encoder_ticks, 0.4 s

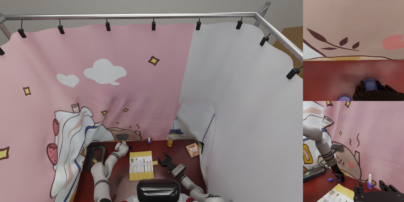R joints 0 95 -149 -95 -112 23 140, 358 -53 178, 77 60 -21, 61 -79 0, 47. L joints -50 -104 119 41 136 49 -208, 499 225 20, 39 0 -92, -1 -100 0, 33. Camera -56 33 1316, 64 -2 -77, -3 -100 0
2050,3125,350,969,774,2308,3646,47,1483,870,3404,2516,3594,2606,-313,33

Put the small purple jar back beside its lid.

2051,3124,350,969,775,2309,3645,48,1476,869,3402,2500,3578,2607,-297,48
